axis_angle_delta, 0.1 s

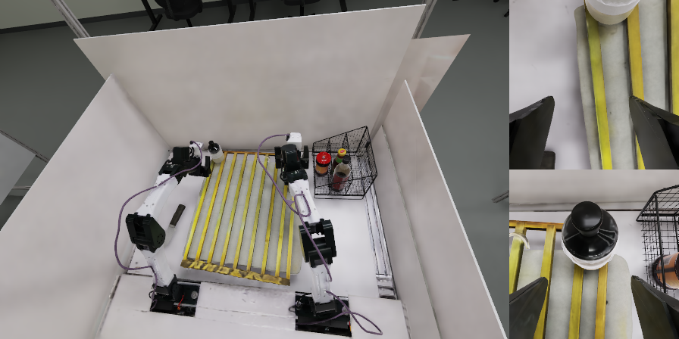R 573 -187 192, 85 -1 -52, 0 -100 1, 88. L 533 250 157, 65 -10 -75, -17 -99 -1, 79. Camera -12 -196 1064, 51 17 -84, 9 -99 -14

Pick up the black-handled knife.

right position: 0.0 0.0 0.0; rotation: 0.02 -0.86 -0.52 0.1; gripper: 8.8
left position: -4.4 2.6 1.8; rotation: 0.20 0.91 -0.37 7.8; gripper: 7.2
